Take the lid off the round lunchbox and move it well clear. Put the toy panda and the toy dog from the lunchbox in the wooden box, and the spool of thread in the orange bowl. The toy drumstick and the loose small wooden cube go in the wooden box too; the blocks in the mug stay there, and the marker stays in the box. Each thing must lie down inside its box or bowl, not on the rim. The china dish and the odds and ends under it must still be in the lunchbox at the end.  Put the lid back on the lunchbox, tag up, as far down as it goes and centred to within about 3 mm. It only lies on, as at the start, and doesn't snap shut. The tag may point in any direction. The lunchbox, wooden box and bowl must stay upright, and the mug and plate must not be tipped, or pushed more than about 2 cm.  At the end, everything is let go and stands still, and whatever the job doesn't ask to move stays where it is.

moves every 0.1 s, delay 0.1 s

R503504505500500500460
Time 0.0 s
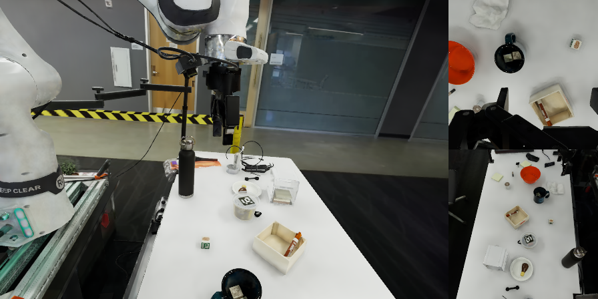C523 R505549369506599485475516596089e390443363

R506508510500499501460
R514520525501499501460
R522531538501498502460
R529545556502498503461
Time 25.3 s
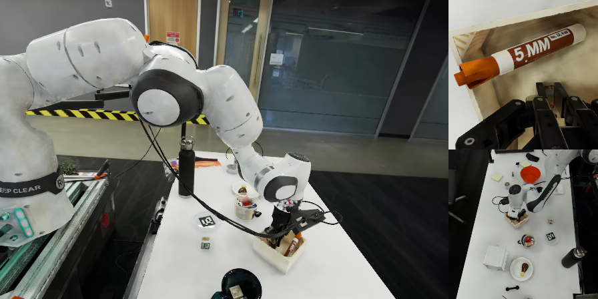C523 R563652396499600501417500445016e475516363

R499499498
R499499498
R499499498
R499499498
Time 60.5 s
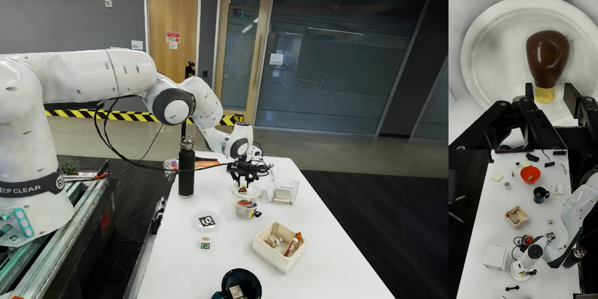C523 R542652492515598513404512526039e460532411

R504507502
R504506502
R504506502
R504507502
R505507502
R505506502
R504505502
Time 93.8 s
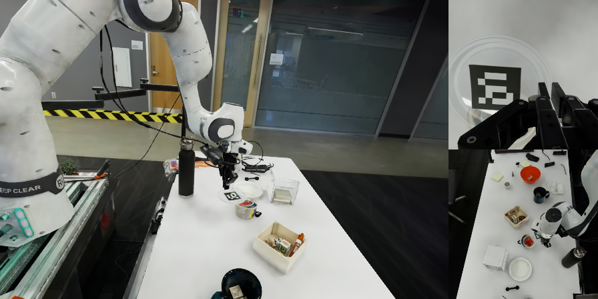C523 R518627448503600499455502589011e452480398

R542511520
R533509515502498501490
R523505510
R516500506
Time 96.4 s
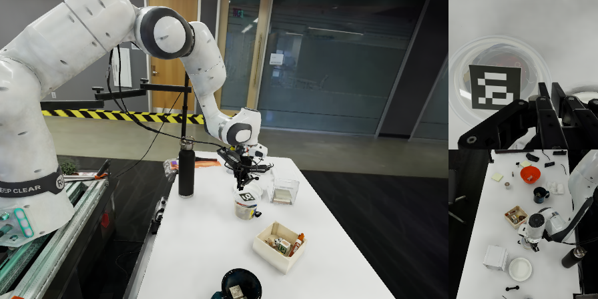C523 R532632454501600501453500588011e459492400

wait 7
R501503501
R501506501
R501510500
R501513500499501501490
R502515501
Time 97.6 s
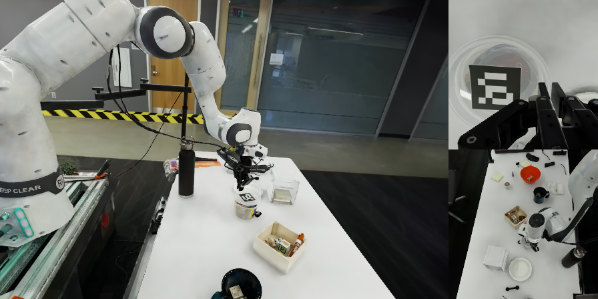C523 R532632453502600500453501588011e459492400

R503516502
R504515503
R505514504
R506512505
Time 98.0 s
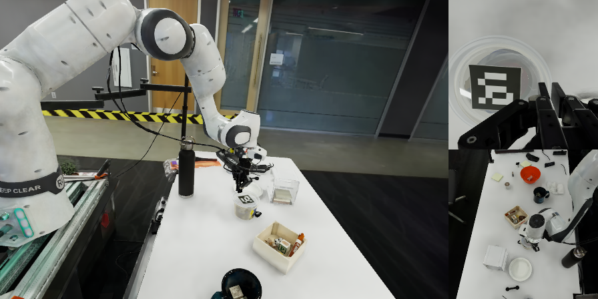C523 R531634452501600499453501589011e460492400

R506511505
R507510505
R507510505
R507510505
R507510505
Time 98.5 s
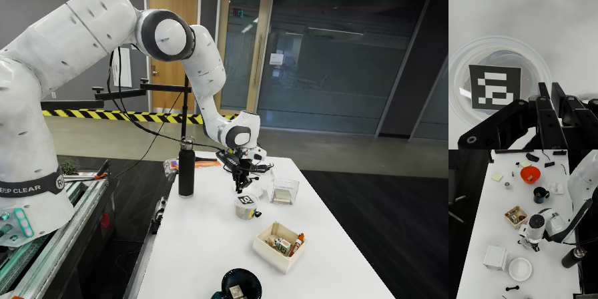C523 R531635453501600499453501589011e460493400

R505510504
R503509503
R501508502
R501504501
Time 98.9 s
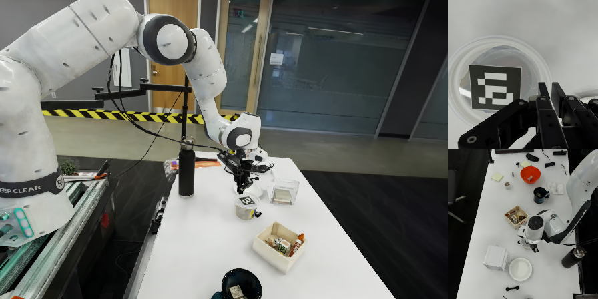C523 R533636454501600500454501589011e460495401

R499503499
R498501498
R498500497
R498500497
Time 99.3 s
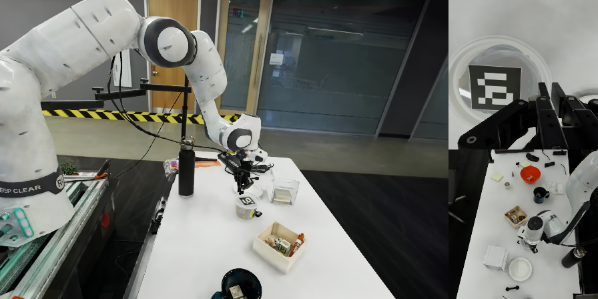C523 R533637454501600500454501589011e461496401

R498500497500500501515
R498500497500500501515
R498500497500500501515
R497500497500500501506
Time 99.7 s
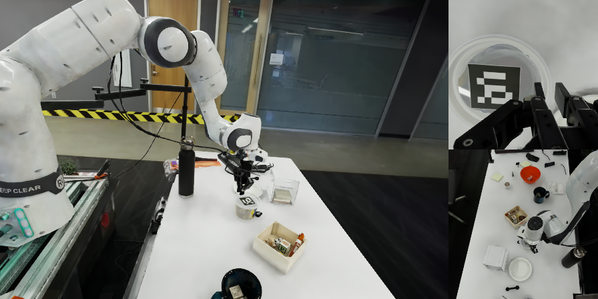C523 R533637454502600500454501589023e461496401

R496497496
R496495496499500501500
R495488496499500502500
R495482495498500503500
R497471496498500503500
R498461498498499503500
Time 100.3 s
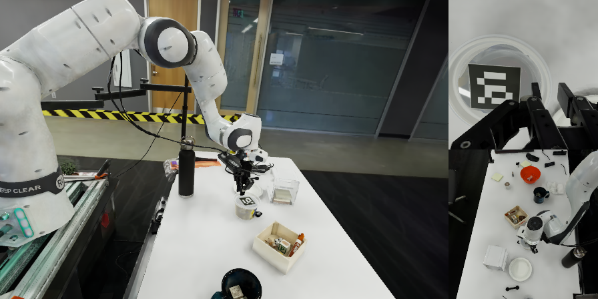C523 R533637454501600499454501589026e461496401

R501451500499499502500
R503444502500499501500
R501448502
R499454501501499501500
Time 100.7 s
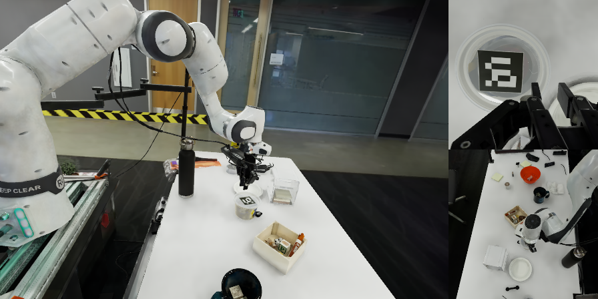C523 R536628455501600499455502589026e459493401

R496465500
R493473498
R491480497
R491483497
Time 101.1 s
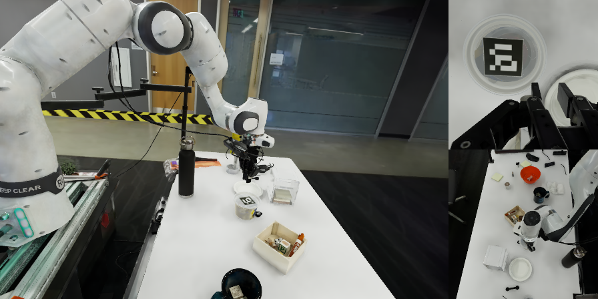C523 R538622456503600499455502589026e458489400

R490484497
R490483497
R491483497
R491483497
R492485496
R493489496
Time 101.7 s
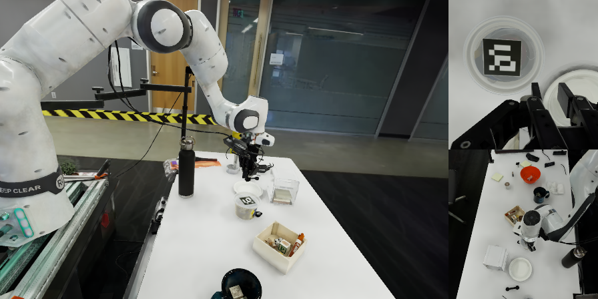C523 R537620457501600499455501589026e458488399

R494494496
R496499497
R498502499
R500503501
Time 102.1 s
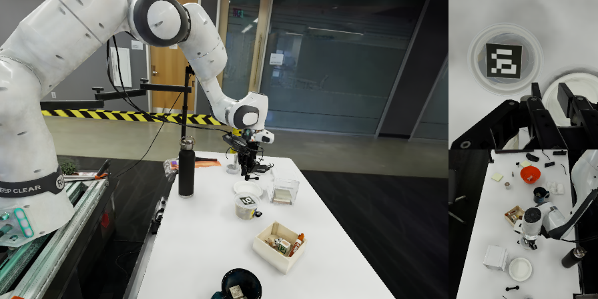C523 R536617455500600499454501589026e457485398

R502502502
R503501502
R503501502
R503501502
R503501502
R503501502
R503501502
R503501502
R503501502
R503501502
R503502501
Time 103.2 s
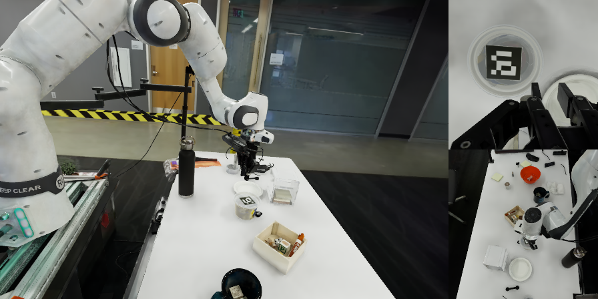C523 R535617455500600499454501589026e457485398

R502502501
R501503501
R501503501
R501503500
R501502500
hold
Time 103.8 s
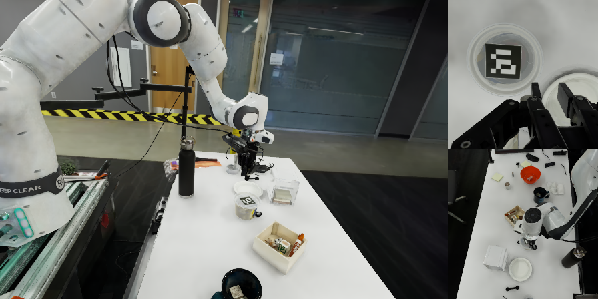C523 R536618455500600500454500589026e457485398

hold
hold
hold
hold
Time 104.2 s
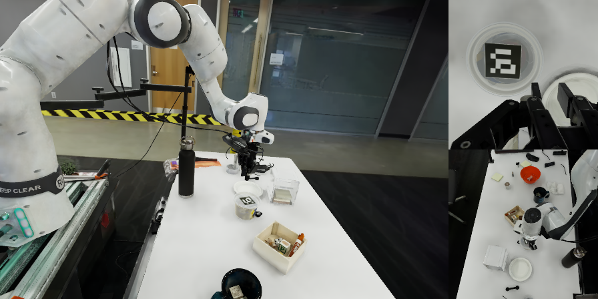C523 R536618456500600500454500589026e457486398

hold
hold
hold
hold
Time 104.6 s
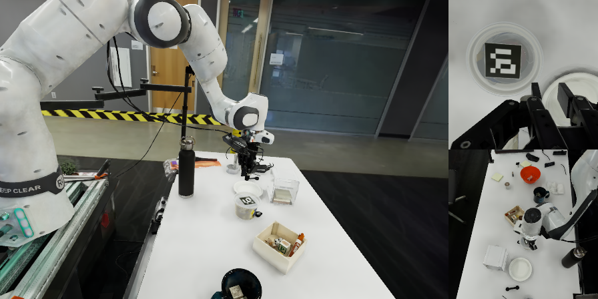C523 R536618456500600500454500589026e457486398

done
